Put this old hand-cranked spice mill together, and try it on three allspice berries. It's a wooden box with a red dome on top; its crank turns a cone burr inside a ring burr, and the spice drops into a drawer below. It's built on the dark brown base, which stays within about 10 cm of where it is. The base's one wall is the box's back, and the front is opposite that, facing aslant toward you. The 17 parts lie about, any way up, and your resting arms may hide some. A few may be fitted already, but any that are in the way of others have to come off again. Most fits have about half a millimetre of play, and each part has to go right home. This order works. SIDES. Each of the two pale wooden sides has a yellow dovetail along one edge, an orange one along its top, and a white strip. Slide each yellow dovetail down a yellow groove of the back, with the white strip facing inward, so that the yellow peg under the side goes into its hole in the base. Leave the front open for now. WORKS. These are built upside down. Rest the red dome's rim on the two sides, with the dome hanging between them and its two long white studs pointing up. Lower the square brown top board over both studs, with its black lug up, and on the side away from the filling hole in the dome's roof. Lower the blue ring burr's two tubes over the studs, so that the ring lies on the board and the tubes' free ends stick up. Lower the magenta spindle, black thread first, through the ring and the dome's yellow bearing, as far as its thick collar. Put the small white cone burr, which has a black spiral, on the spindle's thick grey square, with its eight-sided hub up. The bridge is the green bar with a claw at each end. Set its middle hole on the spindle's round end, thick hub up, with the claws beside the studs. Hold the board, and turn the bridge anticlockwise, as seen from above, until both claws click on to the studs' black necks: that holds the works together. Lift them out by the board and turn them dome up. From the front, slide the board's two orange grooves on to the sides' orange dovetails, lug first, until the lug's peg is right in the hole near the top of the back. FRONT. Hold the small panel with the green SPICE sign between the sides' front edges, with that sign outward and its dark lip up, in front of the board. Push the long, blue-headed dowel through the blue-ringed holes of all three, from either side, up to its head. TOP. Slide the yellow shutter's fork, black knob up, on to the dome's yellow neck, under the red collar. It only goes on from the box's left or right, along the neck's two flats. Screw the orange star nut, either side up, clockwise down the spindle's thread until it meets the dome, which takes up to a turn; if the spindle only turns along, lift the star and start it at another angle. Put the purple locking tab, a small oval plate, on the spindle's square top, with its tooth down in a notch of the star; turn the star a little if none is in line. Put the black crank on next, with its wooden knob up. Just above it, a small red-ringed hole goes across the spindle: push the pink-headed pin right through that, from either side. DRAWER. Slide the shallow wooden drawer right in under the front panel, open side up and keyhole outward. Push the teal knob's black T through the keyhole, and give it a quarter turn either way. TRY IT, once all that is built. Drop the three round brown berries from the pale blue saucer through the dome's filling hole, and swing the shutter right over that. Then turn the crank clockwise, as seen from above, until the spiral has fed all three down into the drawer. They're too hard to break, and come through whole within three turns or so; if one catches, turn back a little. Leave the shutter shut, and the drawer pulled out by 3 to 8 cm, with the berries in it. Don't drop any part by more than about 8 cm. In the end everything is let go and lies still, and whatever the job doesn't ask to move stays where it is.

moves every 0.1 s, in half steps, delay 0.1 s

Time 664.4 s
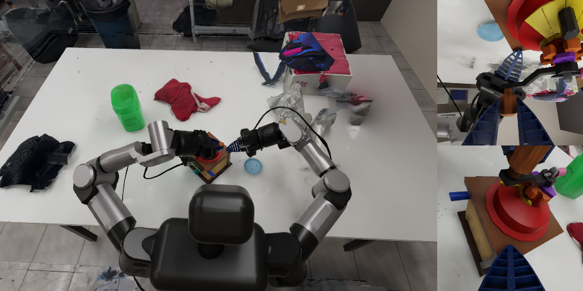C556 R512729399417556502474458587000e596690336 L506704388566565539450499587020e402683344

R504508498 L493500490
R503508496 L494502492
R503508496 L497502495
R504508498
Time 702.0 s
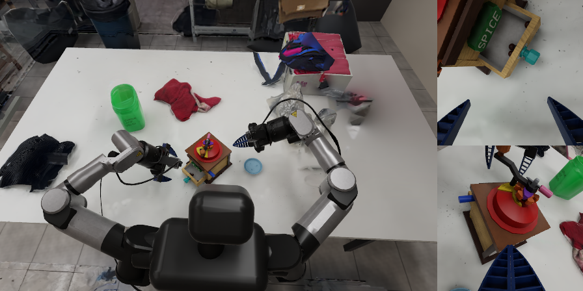C556 R519720399418557502474458587000e597680334 L452742384539590519481528406101e382686322

hold
hold
R513482500500500500540
R525464500500500500540
R533452503501500502540
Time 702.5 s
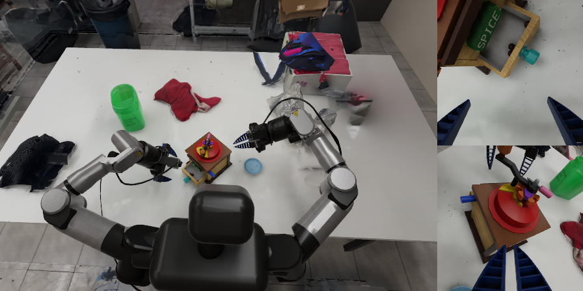C556 R521718398418557502473459587020e597680334 L452742384539590519481528406101e382686322

R530450502501500502540
R518468504502502499540
R504486503502500499540
R500498500500500500527
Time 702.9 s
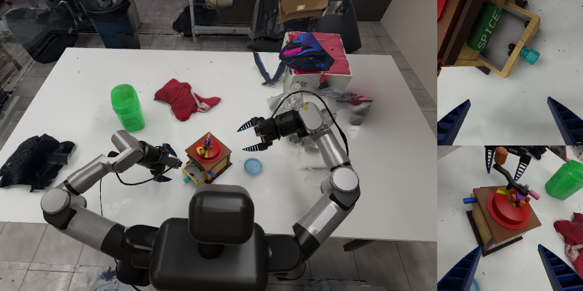C556 R526710399418557502474458587081e597677333 L452742384539590519481528406101e382686322

R500502500500500500513
hold
hold
hold
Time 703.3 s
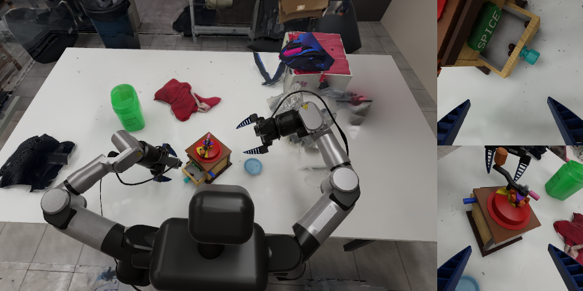C556 R526710399418557502473458587101e597677333 L452742384539590519481528406101e382686322

hold
hold
hold
hold
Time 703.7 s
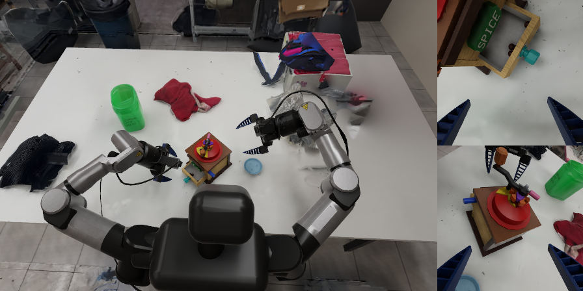C556 R526710399418557502473458587101e597677333 L452742384539590519481528406101e382686322

hold
hold
hold
hold
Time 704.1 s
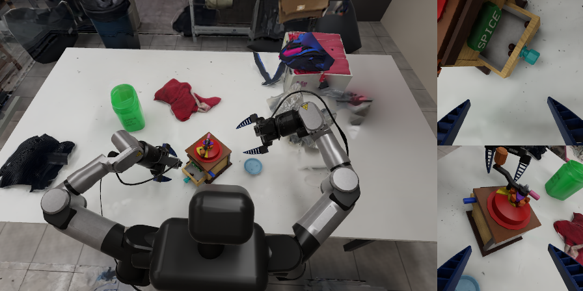C556 R526710399418557502473458587101e597677333 L452742384539590519481528406101e382686322

hold
hold
hold
hold
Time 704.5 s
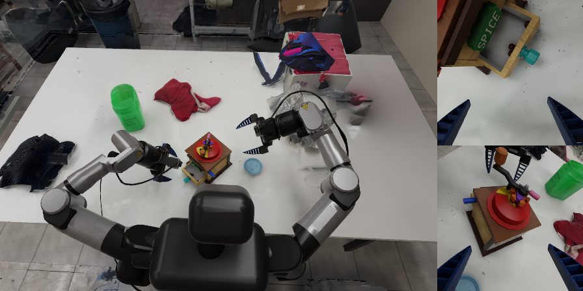C556 R526710399418557502473458587101e597677333 L452742384539590519481528406101e382686322

done
